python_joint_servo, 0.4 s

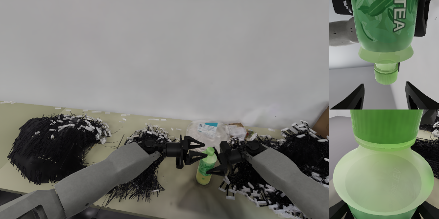R joints -29 -40 42 76 -33 7 77, 562 -117 114, -16 95 -26, 99 17 1, 62. L joints 44 35 -67 -86 -126 9 -45, 563 -90 213, -2 -100 0, 100 -2 0, 51. Torso joints -310. Base. Camera 153 59 729, 79 0 -61, 1 -100 0
right.servo_j([-0.509, -0.692, 0.724, 1.326, -0.580, 0.126, 1.350])
right.gripper.move(0.062)
left.servo_j([0.772, 0.614, -1.164, -1.497, -2.194, 0.161, -0.793])
left.gripper.move(0.051)
torso.move(-0.310)
base.move(0.000, 0.000, 0.000)

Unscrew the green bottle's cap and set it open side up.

right.servo_j([-0.509, -0.692, 0.724, 1.325, -0.580, 0.127, 1.351])
right.gripper.move(0.021)
left.servo_j([0.825, 0.604, -1.232, -1.489, -2.171, 0.179, -0.767])
left.gripper.move(0.050)
